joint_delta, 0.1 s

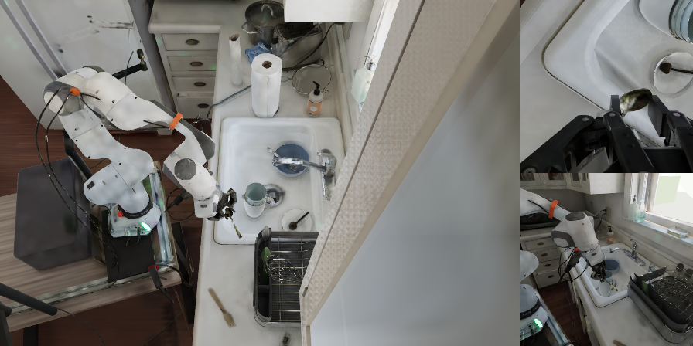R joints -65 -41 35 -162 43 136 1, 342 -201 140, 30 -6 -95, 86 45 24, 28. Camera 282 -795 1399, 15 49 -86, 96 -29 0

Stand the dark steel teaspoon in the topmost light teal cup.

R480577520570530446610472
